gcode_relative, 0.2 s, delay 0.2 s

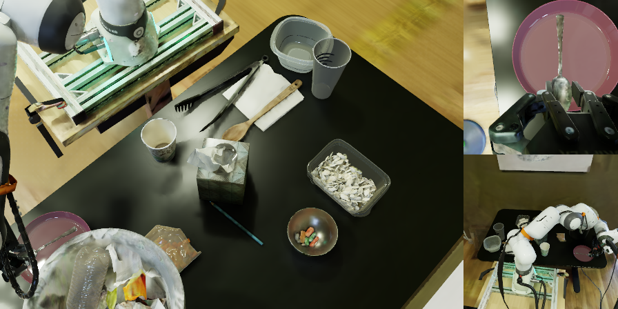R 307 -528 41, 4 39 -92, 100 -7 1, 36. Camera 863 -366 1168, -35 30 -89, 64 77 0

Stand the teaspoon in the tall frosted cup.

G91 G1 X6.5 Y25.8 Z12.5 A-2.6 B0.0 C2.2 S0.0
